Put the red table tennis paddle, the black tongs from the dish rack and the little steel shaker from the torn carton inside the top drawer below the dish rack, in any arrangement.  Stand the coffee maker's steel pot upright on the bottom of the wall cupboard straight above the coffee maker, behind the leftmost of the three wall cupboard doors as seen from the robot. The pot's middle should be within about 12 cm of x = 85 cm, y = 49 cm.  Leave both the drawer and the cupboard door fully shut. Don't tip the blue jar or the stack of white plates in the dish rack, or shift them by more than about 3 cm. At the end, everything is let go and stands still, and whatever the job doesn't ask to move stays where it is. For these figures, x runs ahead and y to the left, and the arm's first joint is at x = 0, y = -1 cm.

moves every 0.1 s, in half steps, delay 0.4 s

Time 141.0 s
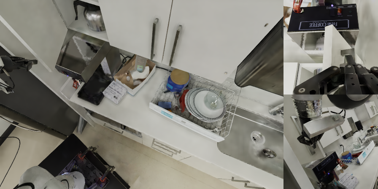C563 R361656378538567564414500551000e367622220

R501494507
hold
hold
hold
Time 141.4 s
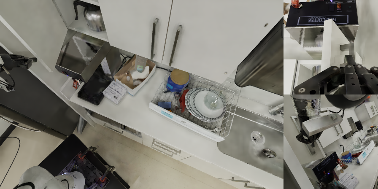C563 R362654380537566565413500550000e367622221

hold
hold
hold
hold
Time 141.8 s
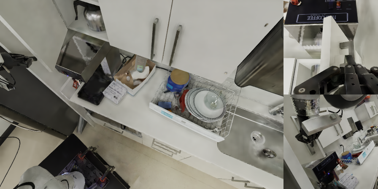C563 R362653380537566566413500549000e368622222

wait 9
R512502497
R523502497
R550502496502498501500
R573500498502496501500
R592502500502492501500
R599504499502490501500
R601508500501488503500
R571510495501492503500
R566510499501490503500
R566510506501490503500
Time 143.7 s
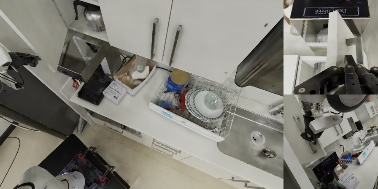C563 R372652382536564568412501547000e369621221

R575510510501488503500
R559510510500490504500
R562512519498490504500
R562514528500488504500
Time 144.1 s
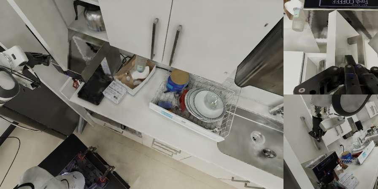C563 R385652383534563570410501543000e372621220

R571516537500486504500
R556518532499488506500
R559518540498488505500
R558516546499488506500
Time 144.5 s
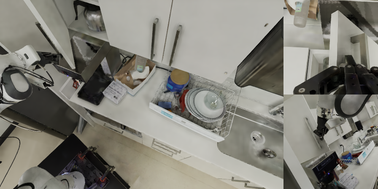C563 R396651385532561572408502540000e374620221

R565512556500486504500
R550510549500488504500
R552510559500488504500
R552510565500488504500
